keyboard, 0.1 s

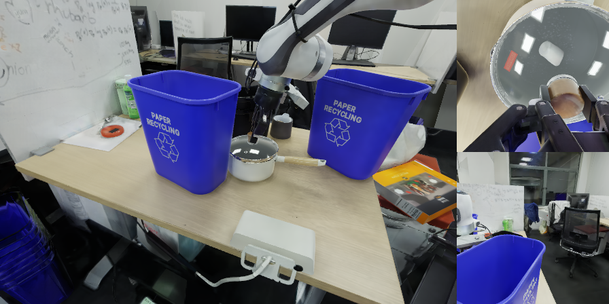R 91 340 631, -23 97 0, -2 0 -100, 36. Camera 469, 2 54 84, 100 -3 0

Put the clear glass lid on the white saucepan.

> d1 f1 j1 x36
